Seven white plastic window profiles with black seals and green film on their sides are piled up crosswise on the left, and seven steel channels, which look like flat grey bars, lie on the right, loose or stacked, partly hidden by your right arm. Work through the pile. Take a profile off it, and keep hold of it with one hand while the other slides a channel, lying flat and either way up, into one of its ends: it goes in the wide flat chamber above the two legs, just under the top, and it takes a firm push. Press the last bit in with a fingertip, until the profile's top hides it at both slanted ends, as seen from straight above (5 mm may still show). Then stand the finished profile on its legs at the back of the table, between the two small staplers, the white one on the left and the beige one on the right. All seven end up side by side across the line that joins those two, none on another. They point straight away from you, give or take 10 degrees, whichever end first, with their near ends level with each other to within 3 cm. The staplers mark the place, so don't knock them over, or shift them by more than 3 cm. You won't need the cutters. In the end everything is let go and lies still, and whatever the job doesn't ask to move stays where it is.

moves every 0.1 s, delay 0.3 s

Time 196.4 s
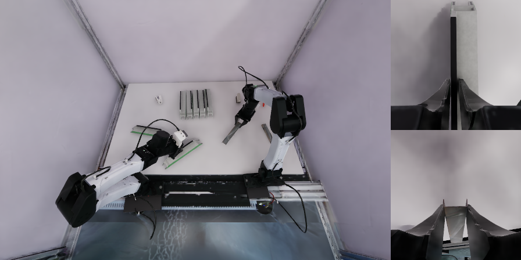C560 R556700371492600497575504435026 L474694330561564546560500420007

R469507490503515503490 L519500498505511491493
R472510489504509502490 L508503495501507496493
R474511490504505502490 L498507491497503501493
R481504496505503502490 L497507490496503502493
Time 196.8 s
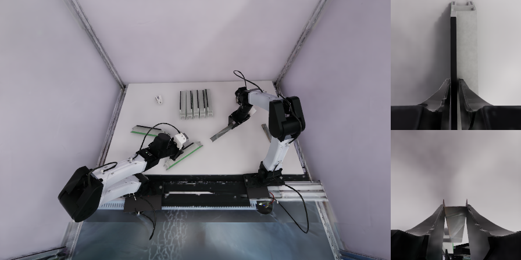C560 R546702369491600499558504419026 L475699330563562546558501419007

R488498501505502502490 L497506490496503501493
R494494503505502502490 L499506490496504501493
R497494502504501502490 L499506490497504501493
R498494500503500501490 L499506490497504501493
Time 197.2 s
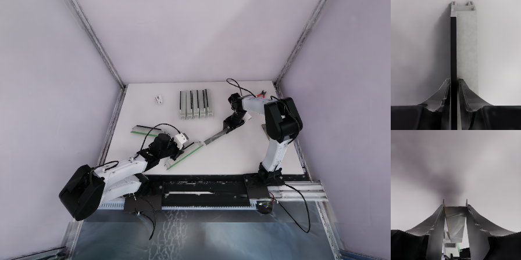C560 R539706365491600499554505416026 L475699331564562546558501419007

R498493499 L500506490497504501493
R498493499 L500506491497504500493
R498496499 L500506492497504500493
L500506493497503500493
